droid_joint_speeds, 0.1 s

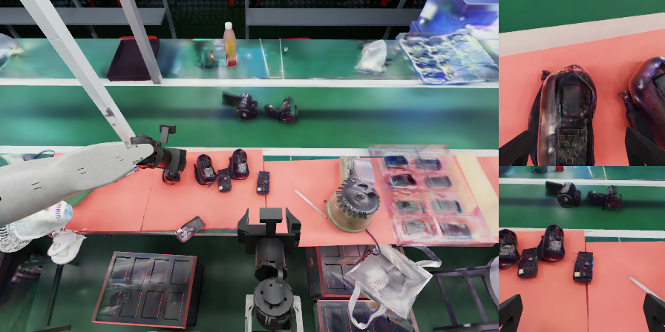R joints 31 -4 -3 126 -3 -27 1, 449 -241 205, 93 1 -36, 2 -100 1, 89. L joints 53 28 -82 -76 104 30 -47, 674 59 75, 44 -7 -90, -12 -99 2, 71. Camera 229 -206 766, 53 2 -85, 3 -100 0

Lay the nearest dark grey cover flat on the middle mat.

[0.00, 0.00, 0.00, 0.00, 0.00, 0.00, 0.00, 0.01, 0.01, 0.03, 0.01, -0.03, -0.03, -0.04, 0.06, 0.20]
